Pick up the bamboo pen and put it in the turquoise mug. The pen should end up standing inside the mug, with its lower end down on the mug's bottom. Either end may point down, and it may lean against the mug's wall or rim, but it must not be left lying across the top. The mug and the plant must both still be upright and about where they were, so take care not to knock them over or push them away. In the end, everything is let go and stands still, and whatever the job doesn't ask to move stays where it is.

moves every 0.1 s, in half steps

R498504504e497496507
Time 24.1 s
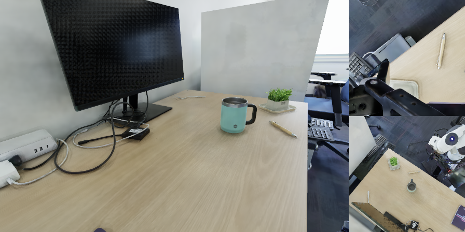C523 R601464352522597507405523480089e651399246

R490516518496498500500e488488523
R480536540490496503500e473476553
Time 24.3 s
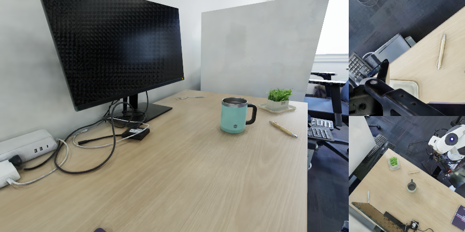C523 R601465353522597507405523480089e650398247

R465560567484494505500e458466590
R457588593477492509500e441458628
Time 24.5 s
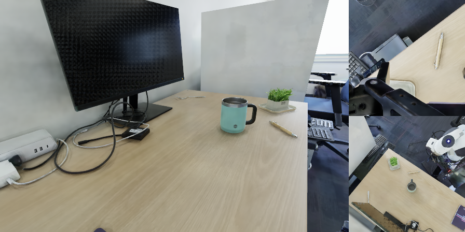C523 R599470356522598505405522478089e648397252

R453612612471494510500e425458663
R455636627468494512500e415466693
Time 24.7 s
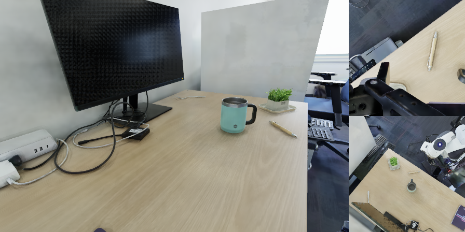C523 R596478363519598500405519475089e644394261

R459660634466496513500e411482714
R466680634466498513500e411504725
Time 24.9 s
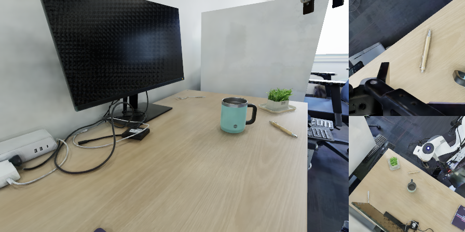C523 R594490372517598492405514473089e638392275

R476696628468498512500e417526728
R485704616469500511500e425548722
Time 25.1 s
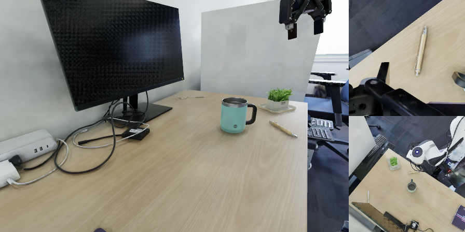C523 R593505380514598485405509472089e633393290

R495704601474502511500e433564705
R502692585476502510500e446574683
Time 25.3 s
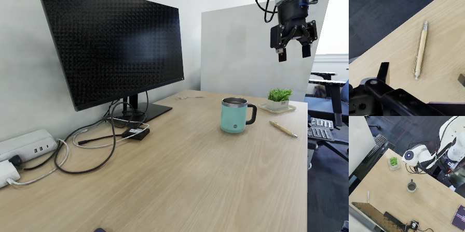C523 R594521385512597478404506472089e628397304

R506670569480502510500e459576655
R507636554486502508500e471568620
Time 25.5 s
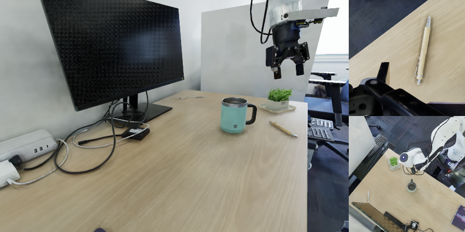C523 R595534389511596473404503472089e625402315

R503590540490502506500e482552583
R497546530494500506500e491532547
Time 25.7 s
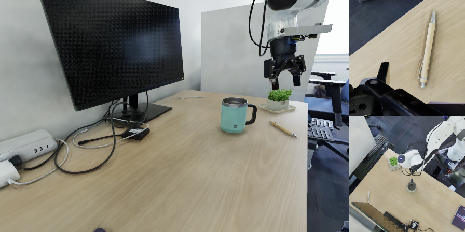C523 R596542391511595470404502472089e624406321

R493512523
R492496521
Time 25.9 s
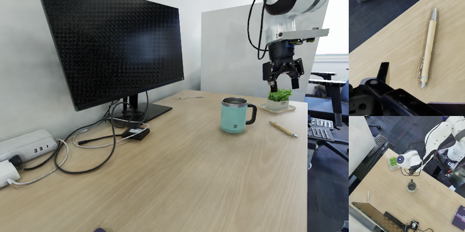C523 R596544392510595470404502472089e623407323

R493492516
R495494512
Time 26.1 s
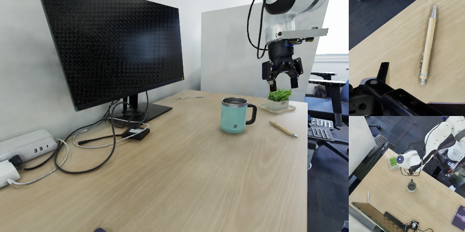C523 R595543393510595470404501472089e623407323

R498496508
R500498507
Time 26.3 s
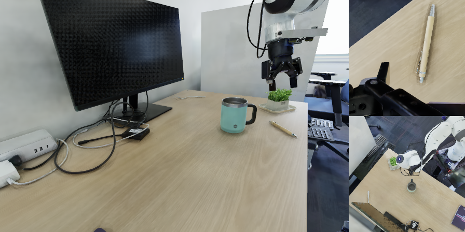C523 R595543393509595471404500472089e623407323

R500498504
hold
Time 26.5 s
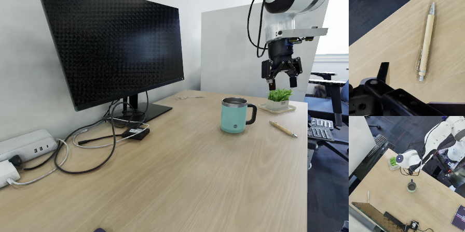C523 R595543394508595471404500472089e623407323

hold
hold
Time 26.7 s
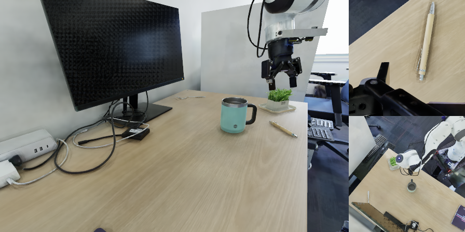C523 R595543394508595471404500472089e623407323

hold
hold
hold
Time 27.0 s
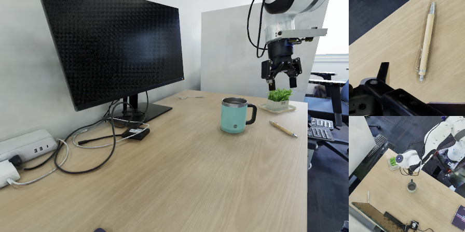C523 R595543394508595470404500472089e623407323

hold
hold
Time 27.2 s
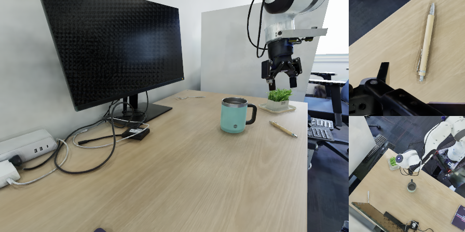C523 R595543394508595470404500472089e623407323

hold
hold
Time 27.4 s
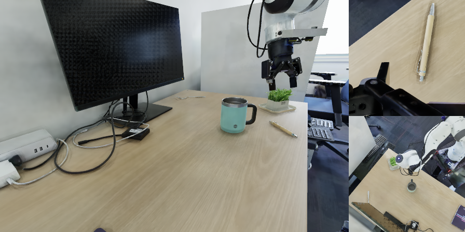C523 R595543394508595470404500472089e623408323

R497518499486504497460
R496534500474508495460
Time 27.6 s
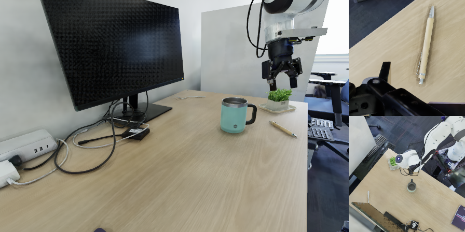C523 R595543392509594467404499473081e623409325

R492554507464512491460
R492570514459514490462
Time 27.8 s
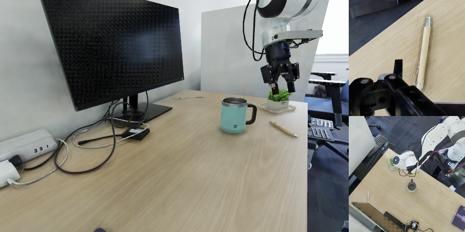C523 R595545391510590458403498474060e622413329

R492584521456516489472
R491592524455518487482
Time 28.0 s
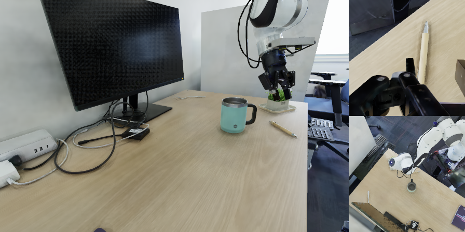C523 R594550391510584447403497477041e620420337

R490598527462516488492
R490596527470514488500
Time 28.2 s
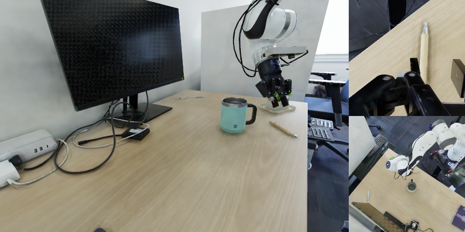C523 R594557392510578438402497480037e618430344

R491586524477512488500
R492568521482510490500
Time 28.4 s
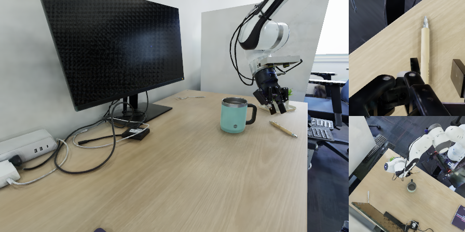C523 R594563392510574433402497482037e617439348

R493552520490508492500
R495542519496506493500
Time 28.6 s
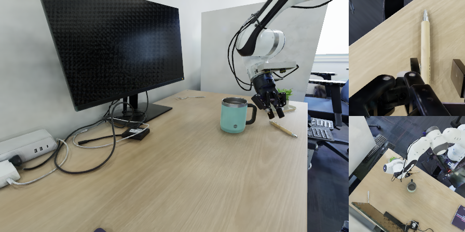C523 R593567393510571431402497483037e617444351

R497532518499506494500
R499526514501506495500
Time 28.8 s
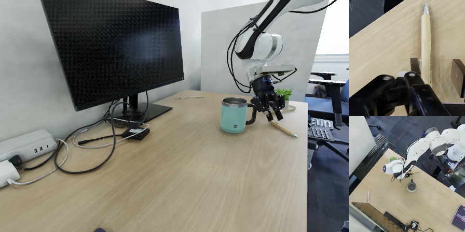C523 R593570393510571430402497483037e616447352

R500524512501506495500
R501522509501506495500
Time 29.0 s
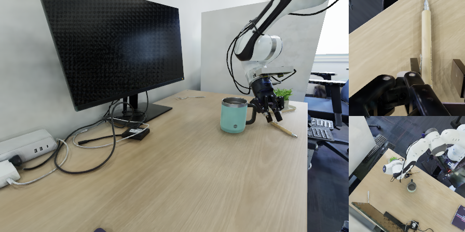C523 R593571394510571430401497483037e616449352

R501524509501506495500
R500524507501506495500
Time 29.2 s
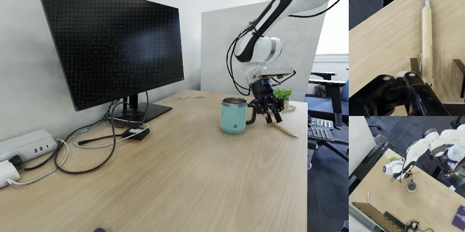C523 R593572394510570430401497483037e616450352

R500520507501506495500
R500514507501506495500
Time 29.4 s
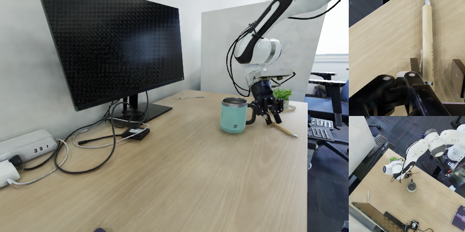C523 R593574394510570430401497483037e616451353

R501508509501506495500
R501506509501506495500
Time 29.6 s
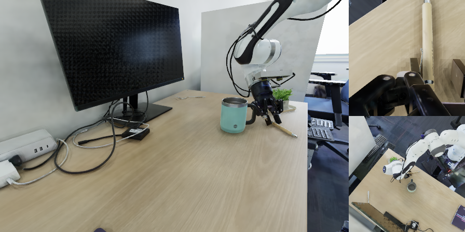C523 R593574394510570429401497483037e616452353

R501504506501506495500
R501504506501506495500
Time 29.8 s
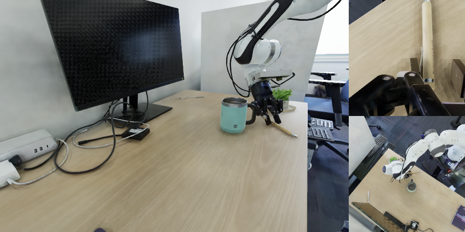C523 R593574394510570430401498484037e616452353

R502504503501504495500
R502502503
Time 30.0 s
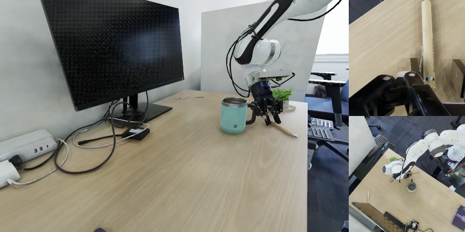C523 R593574394510570430401499486037e616452353

hold
hold
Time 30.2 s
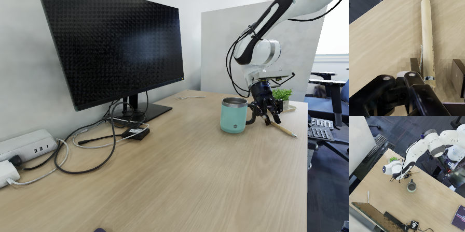C523 R593574395510570430401500486037e616452353

hold
hold
hold
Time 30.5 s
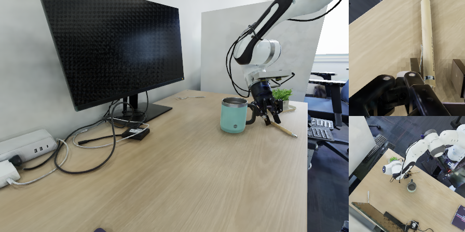C523 R593574395510570430401500486037e616452353

R502500499500498500463
R502500499500498500463
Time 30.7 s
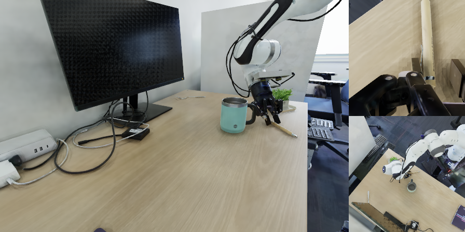C523 R593574395510570430401500486029e616452353

R502500499500498500466
R502502499502498499477
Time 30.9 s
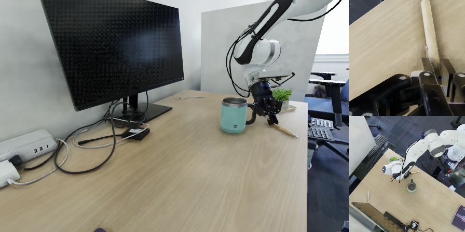C523 R593574395510570429401500486014e616452353

R500502500502498499486
R500502500502498499486
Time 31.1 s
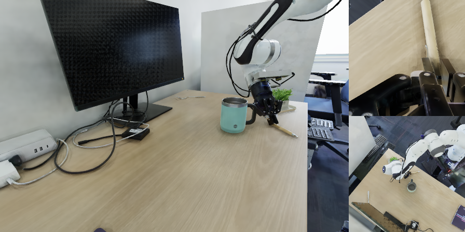C523 R593574395510570430401500486014e616452353

R502502499502498499486
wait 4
R501474502505498501490
R498446501508498502490
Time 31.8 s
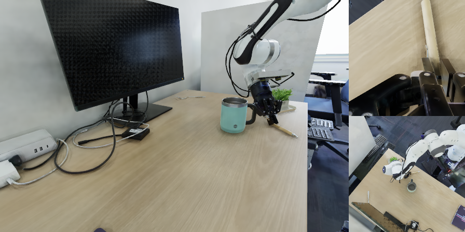C523 R593574395511571430401500485014e616451353

R488404503522492510490
R475368501534488515490
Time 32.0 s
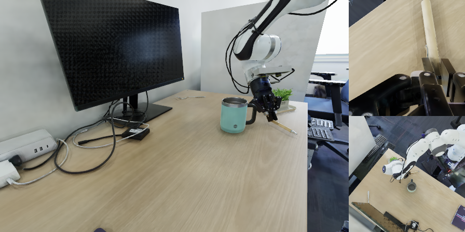C523 R591569397510574434401499484014e616446351

R465352495543482521490
R459350485546480522490
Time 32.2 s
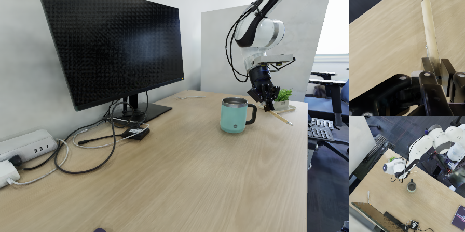C523 R588559399509582443402497480014e616435346

R457364474548478522490
R458382472548478522490
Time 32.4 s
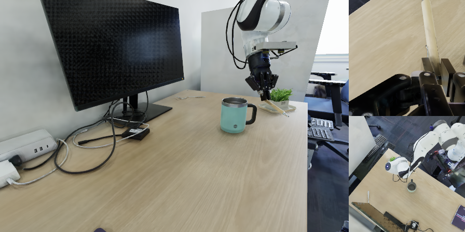C523 R583549400507589454403495475014e617423338

R455398471548478522490
R454406474548478522490
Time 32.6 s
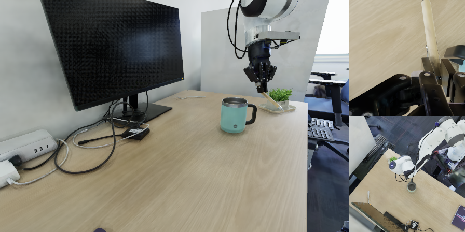C523 R579542400504594466405493469014e618415331

R452414478548478522490
R448418480547478521490
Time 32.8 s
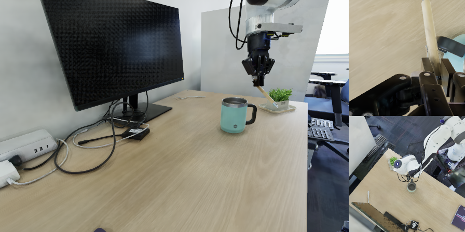C523 R574536400500597477407492464014e620409323

R445422482549478520490
R441426486549478520490
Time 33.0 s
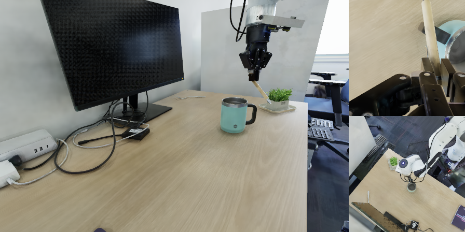C523 R569531400496599490409492458014e621404317

R436432487550478521490
R436436489550478521490
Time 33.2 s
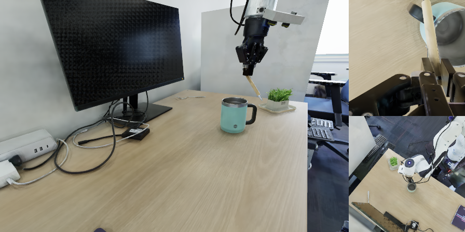C523 R562526400491600502412493453014e622401311

R438444490546480519490
R443454490540482516490
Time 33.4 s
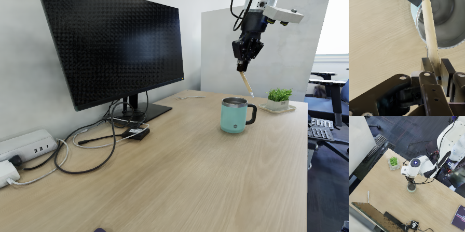C523 R557522400485598513415494448014e622399307

R453464491533484513490
R470474492524488509490
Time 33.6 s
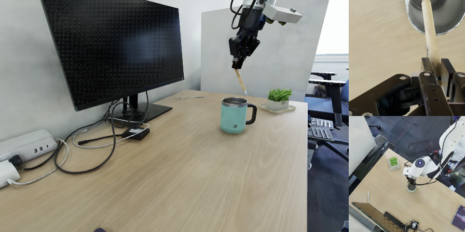C523 R553520400482596520417496444014e623398305

R476482495518492508490
R478484499517494506490
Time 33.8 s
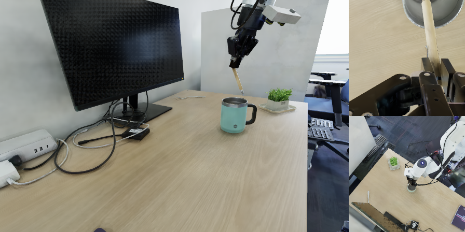C523 R551519400480595524418497442014e622398304

R478486499516494507490
R477488497513496506490
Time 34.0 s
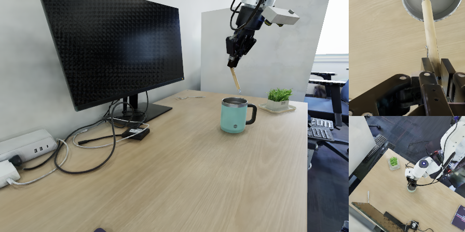C523 R549519400478594527420498440014e622398304

R479488496510498506490
R480490498510498506490
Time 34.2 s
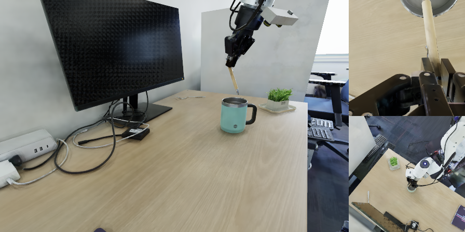C523 R547518400477593529420499440014e622398304

R480490498510498506490
R481492500510498506490
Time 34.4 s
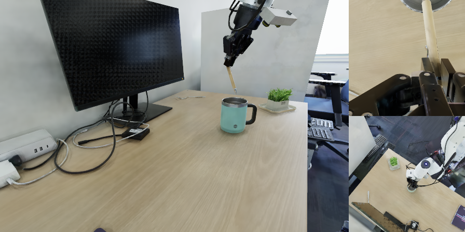C523 R546517400476592531421499439014e622398304

R487494498508500505490
R493496500505502504490
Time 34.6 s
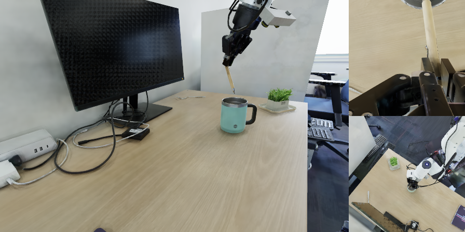C523 R545517400475591532421500438014e622398304

hold
hold
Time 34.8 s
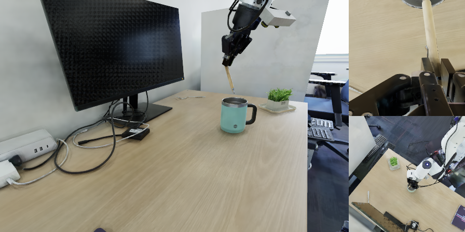C523 R544517400475591532421500438014e622398304

hold
hold
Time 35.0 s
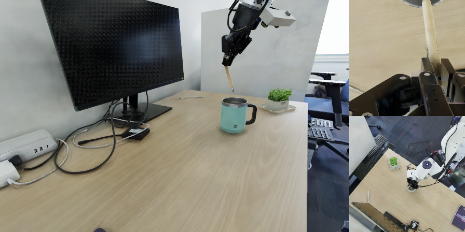C523 R544517400474591533421500439014e622398304

hold
hold
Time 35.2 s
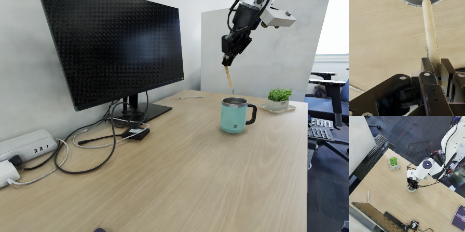C523 R544517400474591533421499439014e622398304

hold
hold
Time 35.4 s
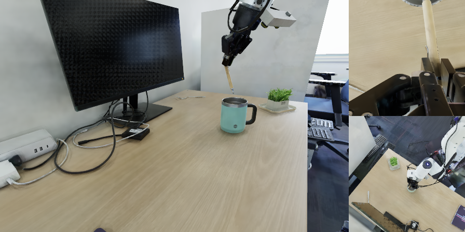C523 R544517400474591533421499439014e622398304

R505520497
R506542494
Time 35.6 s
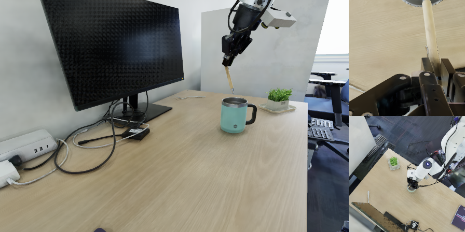C523 R545518400474591533421500439014e622398304

R508570490
R507590489
